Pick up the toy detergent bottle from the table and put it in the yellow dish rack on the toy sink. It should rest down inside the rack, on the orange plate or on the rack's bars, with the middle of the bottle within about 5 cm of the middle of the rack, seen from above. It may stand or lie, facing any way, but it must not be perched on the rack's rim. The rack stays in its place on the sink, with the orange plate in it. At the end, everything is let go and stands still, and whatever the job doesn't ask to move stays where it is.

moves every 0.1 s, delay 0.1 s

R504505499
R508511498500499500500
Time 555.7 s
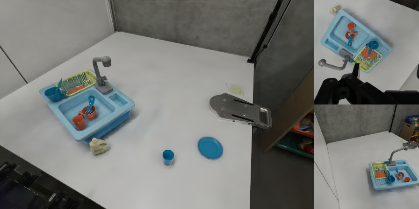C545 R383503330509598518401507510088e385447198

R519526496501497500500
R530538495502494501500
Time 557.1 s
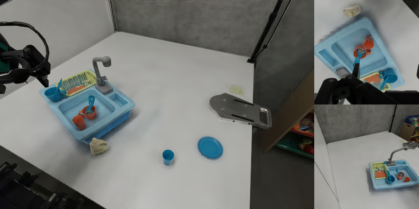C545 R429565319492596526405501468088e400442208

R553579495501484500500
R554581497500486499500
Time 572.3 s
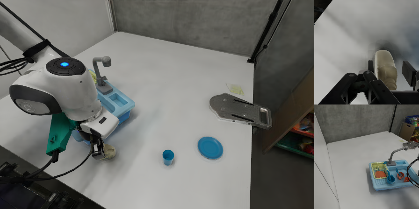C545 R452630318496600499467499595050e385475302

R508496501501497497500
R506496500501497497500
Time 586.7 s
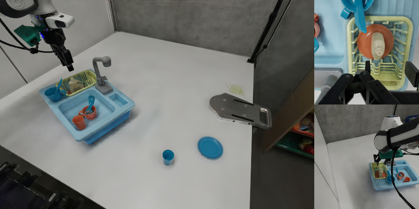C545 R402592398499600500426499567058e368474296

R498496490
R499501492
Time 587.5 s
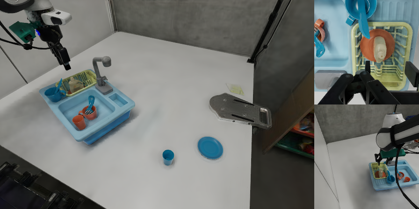C545 R402591395499600498427500568058e369471294

R502499502
R502499502
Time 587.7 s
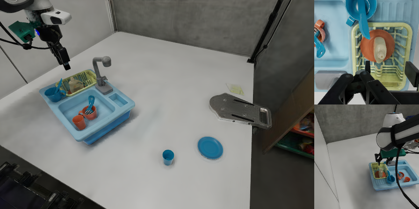C545 R402591395499600499427500569058e369471294

R501500502
R501501502
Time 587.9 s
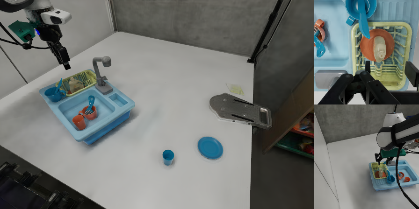C545 R402591395499600499427500569058e369471294

hold
hold
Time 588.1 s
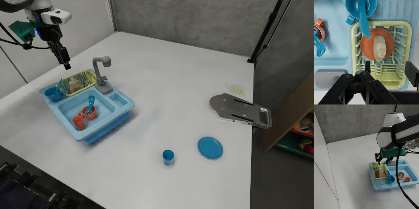C545 R402591395499600500427500569058e369471294

hold
hold
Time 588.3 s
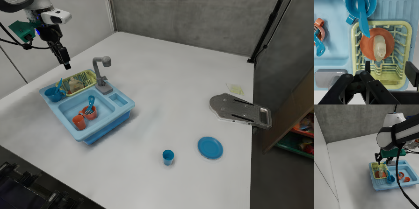C545 R402591395499600500427500569058e369471294

hold
hold
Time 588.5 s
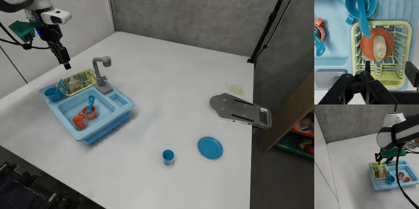C545 R402591395499600500427500569058e369471294

hold
hold
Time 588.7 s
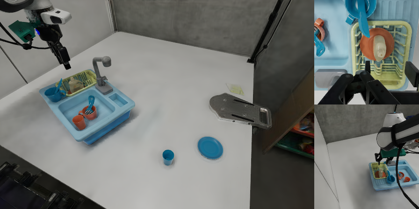C545 R402591395499600500427500569058e369471294

hold
hold
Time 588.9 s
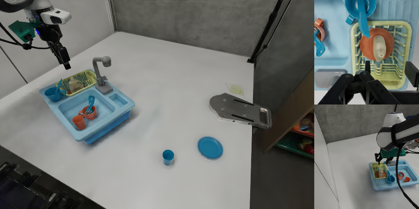C545 R402591395499600500427500569058e369471294

hold
hold
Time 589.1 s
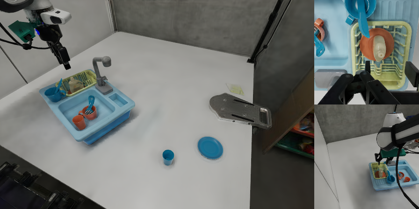C545 R402591395499600500427500569058e369471294

hold
hold
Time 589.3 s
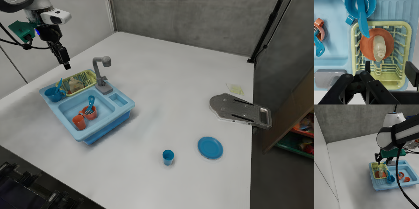C545 R402591395499600500427500569058e369471294

done
